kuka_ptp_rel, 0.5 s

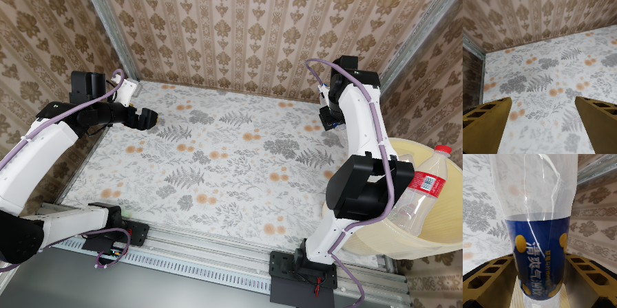R joints -1 106 107 -68 23 -26, 428 -361 228, 36 -39 -85, 28 -82 50, 57. L joints -3 63 61 -39 12 11, 328 275 246, 73 -19 -65, -25 -97 0, 93. Camera -92 -100 751, 53 10 -84, 19 -98 0

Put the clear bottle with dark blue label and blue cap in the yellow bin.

R: PTP_REL {A1 -1.78, A2 1.24, A3 25.77, A4 -14.51, A5 2.08, A6 -7.36}
R: GRIP(16.3)
L: GRIP(94.0)
